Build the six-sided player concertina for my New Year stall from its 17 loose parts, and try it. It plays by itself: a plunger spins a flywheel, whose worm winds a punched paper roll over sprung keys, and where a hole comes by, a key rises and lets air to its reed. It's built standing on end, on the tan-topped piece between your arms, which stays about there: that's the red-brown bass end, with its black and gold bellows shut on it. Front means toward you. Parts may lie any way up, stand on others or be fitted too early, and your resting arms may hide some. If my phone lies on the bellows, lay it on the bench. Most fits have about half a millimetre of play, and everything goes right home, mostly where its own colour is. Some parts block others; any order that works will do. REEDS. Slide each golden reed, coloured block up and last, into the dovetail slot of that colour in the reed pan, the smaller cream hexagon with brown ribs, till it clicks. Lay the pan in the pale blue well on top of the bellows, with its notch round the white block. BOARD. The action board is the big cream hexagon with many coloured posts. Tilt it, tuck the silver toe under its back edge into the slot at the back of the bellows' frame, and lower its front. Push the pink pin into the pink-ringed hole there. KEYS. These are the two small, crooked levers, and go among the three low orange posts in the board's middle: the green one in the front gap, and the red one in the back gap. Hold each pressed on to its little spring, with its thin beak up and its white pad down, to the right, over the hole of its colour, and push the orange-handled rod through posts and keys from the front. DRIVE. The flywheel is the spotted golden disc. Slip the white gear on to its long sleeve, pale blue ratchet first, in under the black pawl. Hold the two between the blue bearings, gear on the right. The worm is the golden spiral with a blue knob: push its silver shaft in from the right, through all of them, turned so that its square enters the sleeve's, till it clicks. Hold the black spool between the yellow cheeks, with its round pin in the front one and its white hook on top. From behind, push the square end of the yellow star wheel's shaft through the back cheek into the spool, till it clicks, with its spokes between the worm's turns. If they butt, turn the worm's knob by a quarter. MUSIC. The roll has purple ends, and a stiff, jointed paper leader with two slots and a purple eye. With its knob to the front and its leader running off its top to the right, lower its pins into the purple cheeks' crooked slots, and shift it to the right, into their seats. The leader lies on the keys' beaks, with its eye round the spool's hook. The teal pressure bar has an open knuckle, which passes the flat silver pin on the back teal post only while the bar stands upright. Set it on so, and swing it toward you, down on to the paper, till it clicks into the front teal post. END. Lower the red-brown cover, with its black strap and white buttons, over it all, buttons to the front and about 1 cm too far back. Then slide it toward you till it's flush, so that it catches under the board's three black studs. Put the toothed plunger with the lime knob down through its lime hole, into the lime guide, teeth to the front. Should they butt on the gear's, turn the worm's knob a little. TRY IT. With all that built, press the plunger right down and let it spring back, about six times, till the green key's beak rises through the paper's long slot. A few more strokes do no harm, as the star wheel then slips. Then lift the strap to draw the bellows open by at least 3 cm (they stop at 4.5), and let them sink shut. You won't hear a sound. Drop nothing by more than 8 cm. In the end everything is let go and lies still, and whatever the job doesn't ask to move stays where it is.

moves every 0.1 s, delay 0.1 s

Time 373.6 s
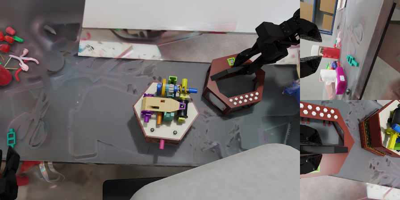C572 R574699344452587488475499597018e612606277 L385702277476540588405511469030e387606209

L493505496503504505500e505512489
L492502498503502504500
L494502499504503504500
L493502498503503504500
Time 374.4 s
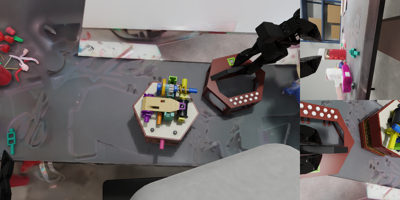C572 R574699344452587488475499597018e612606277 L380704275481529594402502480030e392617205

L495501498502501503500
L495501499
hold
hold
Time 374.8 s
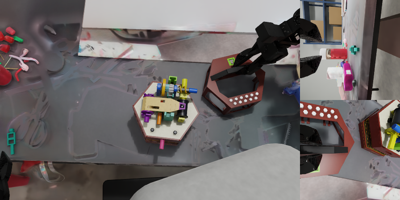C572 R574699344452587488475499597018e612606277 L379704275482526595402499481030e395620202

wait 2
L499515502
L499529504
L502526504
L500523504
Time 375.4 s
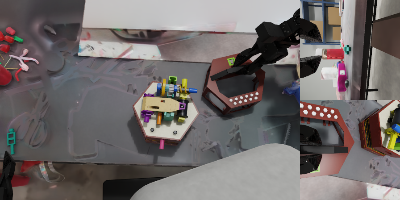C572 R574699344452587488475499597018e612606277 L379711275482526595402500481030e399626201

L498522504
L500522503e520520491
L499518503e518517491
L496508501
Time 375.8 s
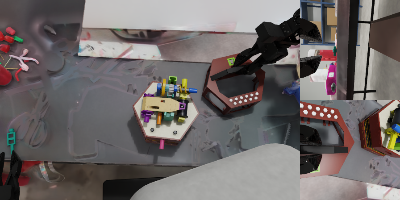C572 R574699344452587488475499597018e612606277 L379720277483526595402500482030e406634199

L497506501
L498508501
L499509502
L499507503
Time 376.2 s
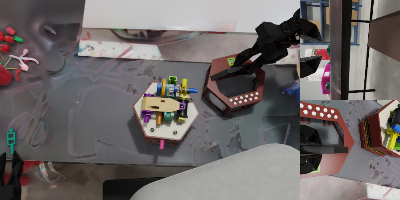C572 R574699344452587488475499597018e612606277 L379723277482526595402499482030e410638199

L499505502
L499505502
L499505502
L499505502
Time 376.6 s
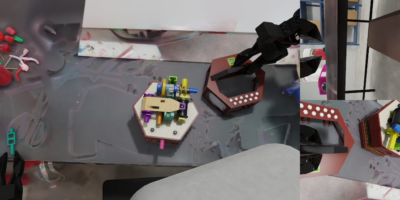C572 R574699344452587488475499597018e612606277 L379725277482526595402499481030e413640199

L499505502
L499503502500500499471
L499501501500500499471
L498499501500500500480
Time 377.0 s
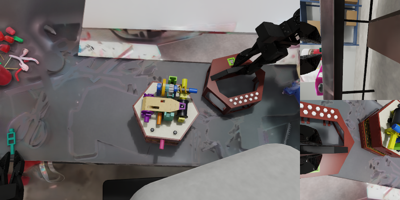C572 R574699344452587488475499597018e612606277 L379727278482526595402500482016e415642200

L499500501500500500492
L500500500500500500492
L500500500500500500492
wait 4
L500481500
L500461500
L501452498
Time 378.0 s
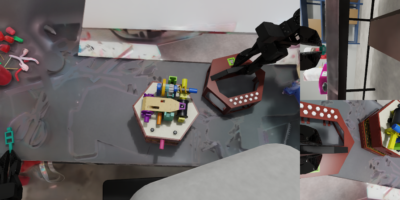C572 R574699344452587488475499597018e612606277 L378721279481525595402500480009e410637200

L504454498
L515456505
L524457512
L535462521e480463509
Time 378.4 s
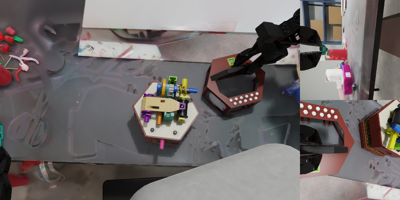C572 R574699344452587488475499597018e612606277 L381703280481526595402499481010e394618202

L540466525e486469508
L543465528
L543465529
L543466528499501499492
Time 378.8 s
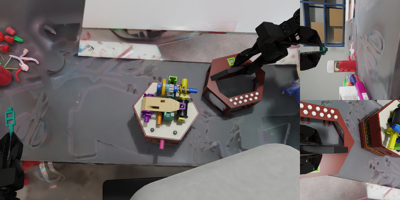C572 R574699344452587488475499597018e612606277 L396690289481527594402499481010e387605206

L542466527497501499492
L537470523491503499492
L532475520485504499492
L528476518482504500492
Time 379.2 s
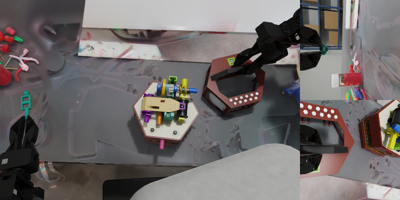C572 R574699344452587488475499597018e612606277 L410681299483538591402498483010e384592210

L530474519483504499492
L531473519483504499492
L531472520483504499492
L532470521484505500492
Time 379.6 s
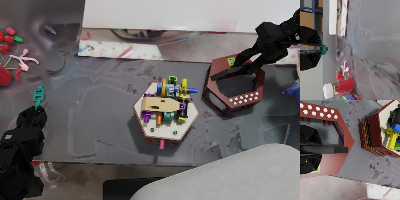C572 R574699344452587488475499597018e612606277 L420675304487563576401495487009e383575214

L531470523485505500492
L530470524485504500492
L527473524487503500492
L519477522494502499492
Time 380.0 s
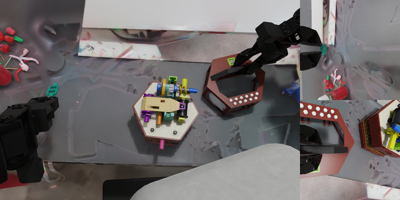C572 R574699344452587488475499597018e612606277 L431668309490582556400492494009e384577217

L519481519493501497492
L514488511493501498492
L525483519492502496492
L526485513485503500492
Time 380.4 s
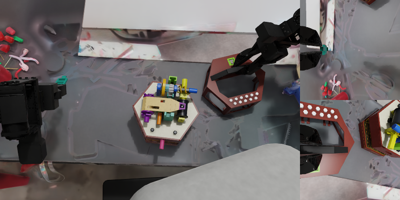C572 R574699344452587488475499597018e612606277 L437662314493589545400494497009e388602226

L536483517483504498492
L536486513482504499492
L535490510482503500492
L537494505482503500492e526471549
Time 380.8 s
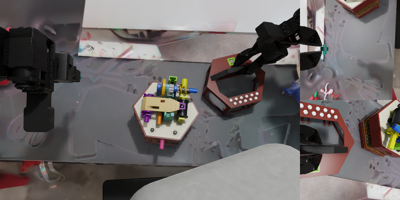C572 R574699344452587488475499597018e612606277 L449656318497598521400496503009e400608249

L534495502481503501492
L531497501481503502492
L532499500481503502492
L532499499481503502492
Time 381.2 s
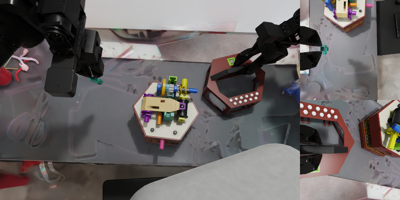C572 R574699344452587488474499597018e612606277 L465654318500600493400500508009e411598267

L532500499482503502492
L532501499490502503492
L532502499497501503492e528483514
L535500497e523484510
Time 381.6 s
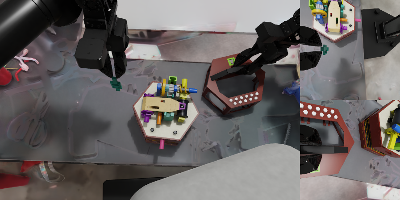C572 R574699344452587488474499597018e612606277 L479654317499596474401502511009e427589279

L520499499
L522500498
L530501497
L538501495e526486508
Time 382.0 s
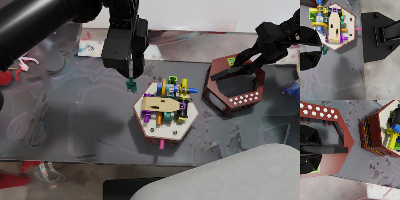C572 R574699344452587488474499597018e612606277 L490654317498596473401502511009e433585282

L524500498e519482505
L520499499
L524501499
L528501496
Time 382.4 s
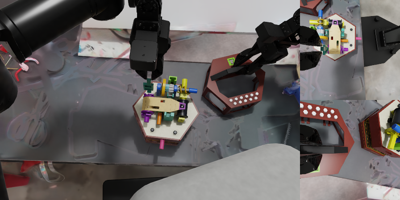C572 R574699344452587488474499597018e612606277 L501654316498596474401501512010e441581285

L522500498e520491503
L517500498e516490502
L510502501
L509505500
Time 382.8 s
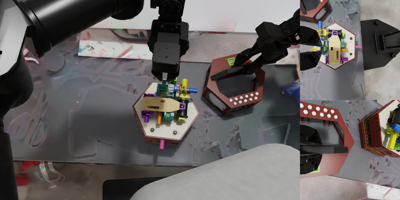C572 R574699344452587488474499597018e612606277 L510654315498596473401502512010e449579286

L508505499
L506505499
L504505501
L504505501
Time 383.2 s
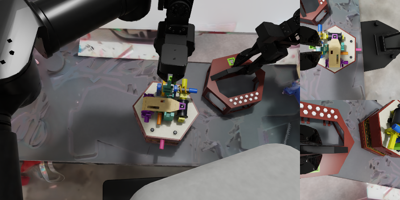C572 R574699344452587488474499597018e612606277 L513655315499596473401502512010e451580287

L504505500
L504504500e507497500
L503504501e507497500
L501501501
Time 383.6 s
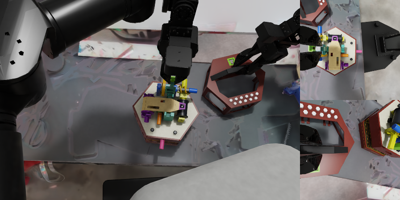C572 R574699344452587488474499597018e612606277 L515657315498596473401502512010e453580287

hold
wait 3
L500502501
L501503502
L501503502
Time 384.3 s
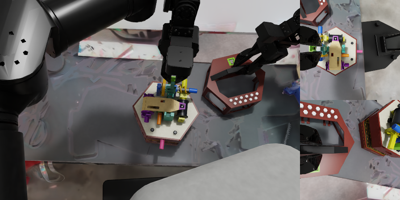C572 R574699344452587488474499597018e612606277 L516657315498596474401501512010e454579287

L500502500
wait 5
L499502500
L499502501
L499504501
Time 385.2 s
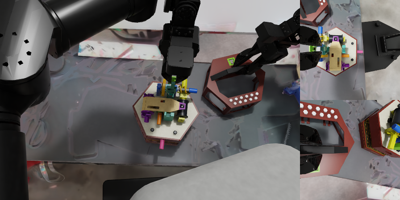C572 R574699344452587488474499597018e612606277 L516658315498596473401501512010e455580287

L499506501
L500507500
L500506500
L500504500
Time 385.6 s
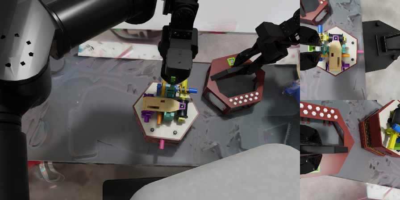C572 R574699344452587488474499597018e612606277 L516660316498596473401501511010e455581287

L500503501
L501503501
L501504501
L500504500
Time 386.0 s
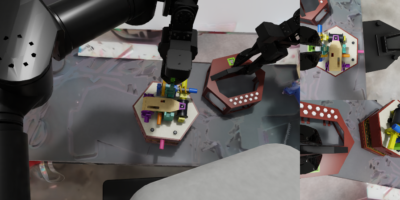C572 R574699344452587488474499597018e612606277 L516661316498596473401501511010e455582287

L500504500
L500504500
L500503500
hold
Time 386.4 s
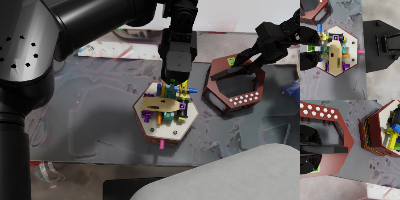C572 R574699344452587488474499597018e612606277 L516663316498596473401501511010e456583287

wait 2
L500503500
L500505500
L500505500
L500504500
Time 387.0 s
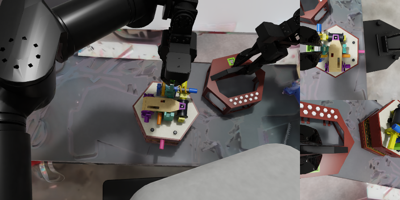C572 R574699344452587488474499597018e612606277 L516664316498596473401501512010e456583287

L500502500
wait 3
L499502493505500500507
L498503485508500499500
L496504478509502499500
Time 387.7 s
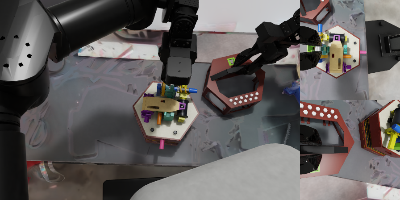C572 R574699344452587488474499597018e612606277 L516665315499598478401501511010e452581286

L494506477508501499500
L494508478508501499500e471499495
L495509478508501499500e474503495
L497510480509500499500
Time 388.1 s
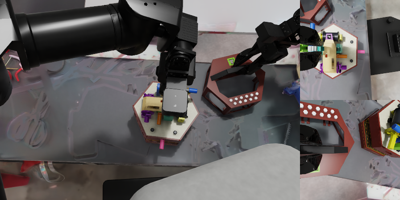C572 R574699344452587488474499597018e612606277 L515667307500600491401501512010e440578285

L497511482509500499500
L496513483509501499500
L497513485508500498500
L497514486507500498500
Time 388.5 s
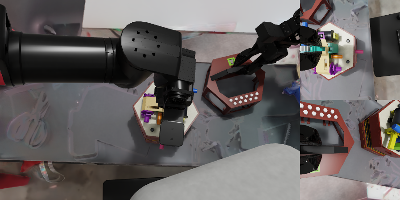C572 R574699344452587488474499597018e612606277 L514672301501600505401500512010e434579283

L498512488506500499500
L498510490505500500500
L499506494
L498505495502501500500
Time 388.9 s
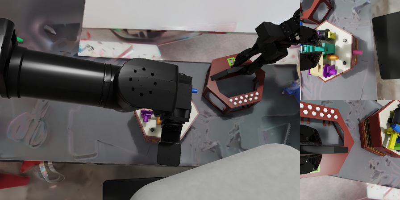C572 R574699344452587488474499597018e612606277 L514677298502599514401500512010e432581282

L499505496502500499500
L499506495502500499500
L499505495
L499505495502500500500
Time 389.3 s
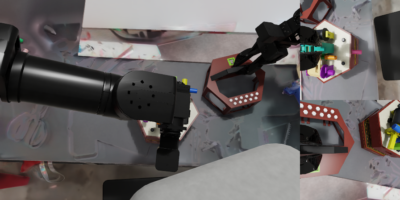C572 R574699344452587488474499597018e612606277 L514679297503598518401501512010e431583282

L499505496
L499505495502500500500
L499503496
L499501496
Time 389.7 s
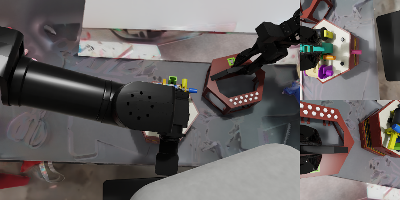C572 R574699344452587488474499597018e612606277 L514680297503598521401501512010e431584282

L500500497
L500500497
L499500497
L499500497
L500500497
L500500498
L500500498
L500500498
L500500498
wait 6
L500502497499500500514
L499504496
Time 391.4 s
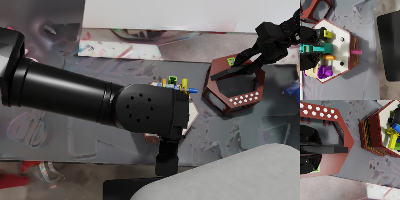C572 R574699344452587488474499597018e612606277 L514681296503598521401501512011e431584282

L500505499
L500504503502499500495
L501501505502499499479
L501500505501500499480
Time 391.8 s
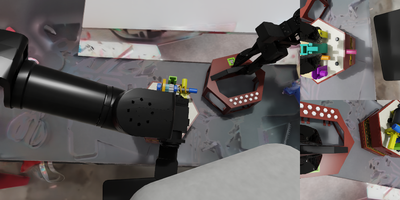C572 R574699344452587488474499597018e612606277 L513683294503598519401500512016e432585282

L501499507501499499489
L501499507502499500492
L501499507502499500492
L501499507502499499492
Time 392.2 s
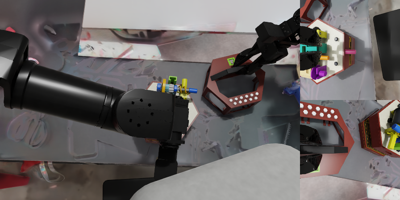C572 R574699344452587488474499597018e612606277 L513683293503598519401500513009e432585282

L501501506
L501503505
L500502504
L500503504
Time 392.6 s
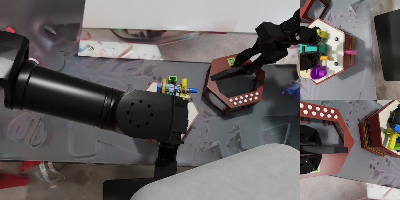C572 R574699344452587488474499597018e612606277 L513683294503598520401501512009e431586282

L501504504
L501503504
L501503504
L501505504
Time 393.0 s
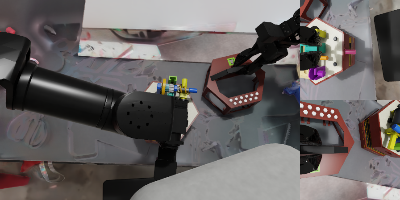C572 R574699344452587488474499597018e612606277 L513685294503598520401501512009e432586282

L501504504
L501501504
L501500504
L500500504
L500500504
L501500504
L501500504
L501500504
L501500504
L500500504
L500500504
L501500504
L501500504
L501500504
L500500503
L500500501500500500492
L500500501500500500514
L500500502500500500510
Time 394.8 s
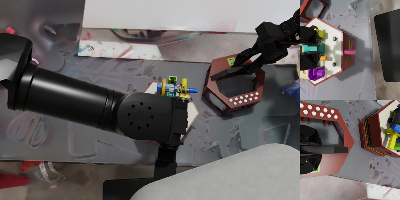C572 R574699344452587488474499597018e612606277 L513686294503598520401501512010e432587282

L500500502500500500508
hold
hold
hold
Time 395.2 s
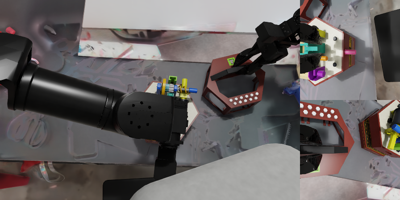C572 R574699344452587488474499597018e612606277 L513686294503598520401501512018e431586282

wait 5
L499484496
L498468493
L486470495499500497500
L472482498498501494500
L467491499498500495500
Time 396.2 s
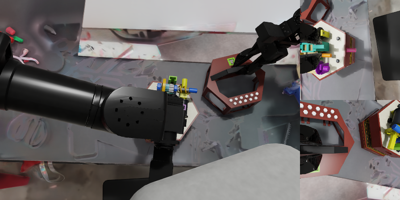C572 R574699344452587488474499597018e612606277 L510677292506598519401504513018e425582279

L465496500499500496500
L464499499500500497500
L461500499500499498500
L463500498e464504468
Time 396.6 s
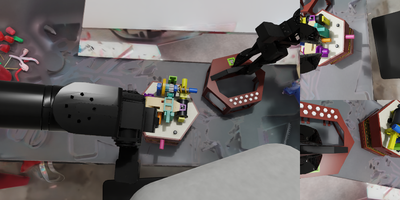C572 R574699344452587488474499597018e612606277 L496675292512598517401509513018e409580268

L462500500e467505466
L464500499501499499500
L464500499501499500500
L462501499501499502500
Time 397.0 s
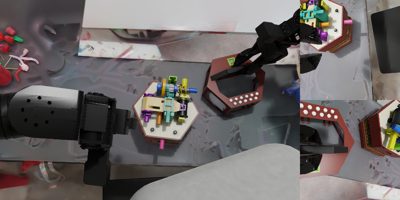C572 R574699344452587488474499597018e612606277 L481675291512598518401510513018e397581255

L466501500502499503500
L478501499
L483500498500500502500
L482500499501500503500
